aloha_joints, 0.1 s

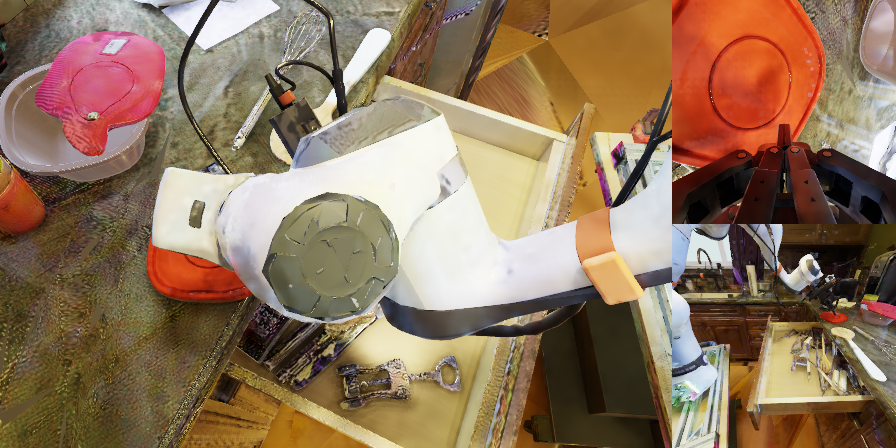R joints 38 31 -32 -102 -34 144 -5, 737 40 42, 40 -48 -78, 52 -58 63, 0. Camera 593 288 514, 3 -45 -89, -100 -7 0
[0.658, 0.535, -0.551, -1.775, -0.591, 2.518, -0.086, 0.00]

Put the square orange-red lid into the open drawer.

[0.692, 0.610, -0.577, -1.691, -0.618, 2.491, -0.013, 0.00]
